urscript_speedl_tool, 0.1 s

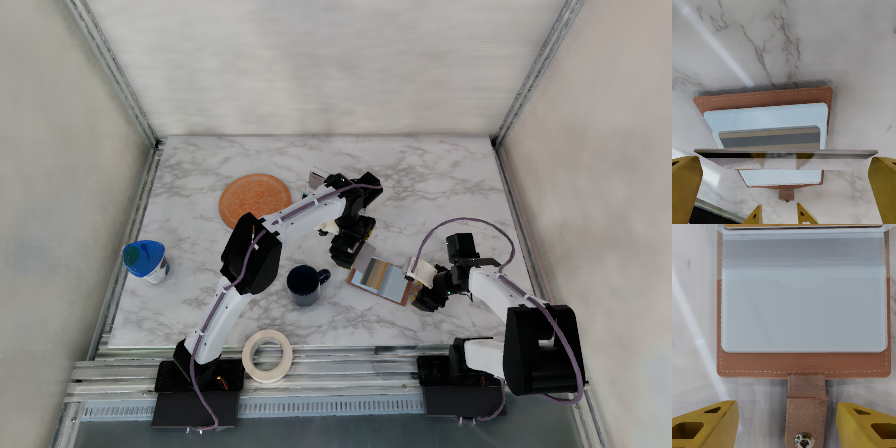R 236 942 362, -42 89 16, 39 2 92, 49. L 78 900 458, 23 97 -12, 48 0 88, 84. Camera 970, 2 86 51, 100 -2 0

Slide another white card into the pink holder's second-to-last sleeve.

speedl(in_tool([-0.011, 0.001, 0.022, 0.00, 0.00, 0.00]), a=5) # right
rq_move(119) # right
speedl(in_tool([0.000, 0.000, 0.000, 0.00, 0.00, 0.00]), a=5) # left
rq_move(40) # left
